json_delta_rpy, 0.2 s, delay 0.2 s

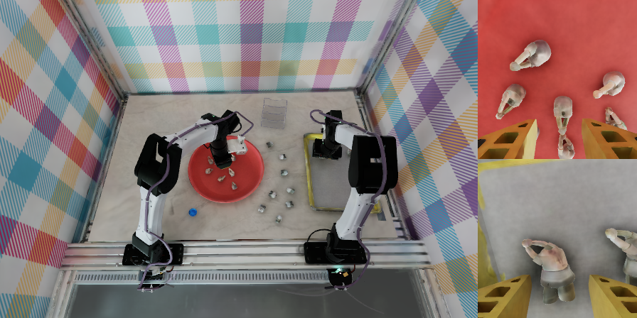R 383 -330 20, 21 -4 -98, -17 -98 0, 42. L 350 78 50, 5 -3 -100, -95 -31 -3, 33. Camera -168 -3 946, 50 2 -86, -1 -100 -2

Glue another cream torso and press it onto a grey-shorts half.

{"right": {"grip": 0.47}, "left": {"position": {"x": -1.4, "y": 0.7, "z": -2.8}, "rotation": {"roll": 0.2, "pitch": 0.4, "yaw": -0.1}, "grip": 0.35}}
